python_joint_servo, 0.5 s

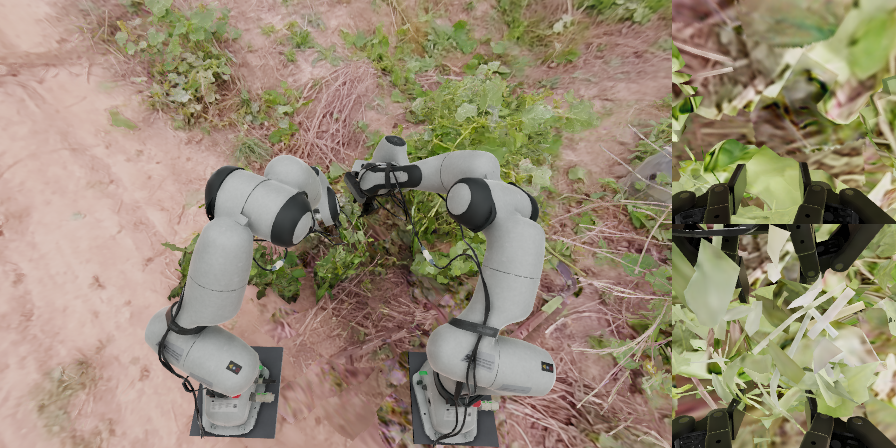R joints -11 55 31 -95 -14 139 -100, 607 -52 79, -14 27 -95, 86 50 1, 55. L joints -26 39 -1 -119 -43 168 -106, 553 34 79, 13 -23 -96, 87 49 0, 49. Camera -151 31 1277, 50 0 -87, 3 -100 2
right.servo_j([-0.189, 0.966, 0.543, -1.664, -0.243, 2.434, -1.741])
right.gripper.move(0.055)
left.servo_j([-0.457, 0.682, -0.026, -2.069, -0.743, 2.932, -1.846])
left.gripper.move(0.049)

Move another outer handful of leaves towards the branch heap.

right.servo_j([-0.235, 0.906, 0.571, -1.698, -0.225, 2.389, -1.754])
right.gripper.move(0.054)
left.servo_j([-0.513, 0.625, 0.017, -2.075, -0.712, 2.885, -1.910])
